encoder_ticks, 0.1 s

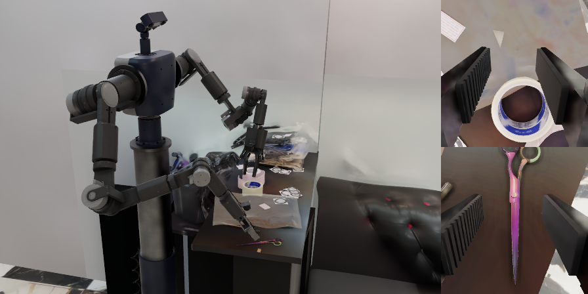R joints -71 55 75 -104 46 76 -8, 573 -307 46, 49 29 -82, 51 -86 0, 48. L joints -132 -94 146 -93 -47 98 29, 458 19 132, -6 -37 -93, -98 18 -1, 38. Camera 944 -1676 892, -32 88 -34, 94 34 0
1236,2669,2896,859,2568,2914,1961,48,550,979,3709,989,1510,3163,2384,38

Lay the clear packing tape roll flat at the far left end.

1236,2669,2896,859,2568,2914,1961,51,560,963,3732,987,1548,3214,2339,40
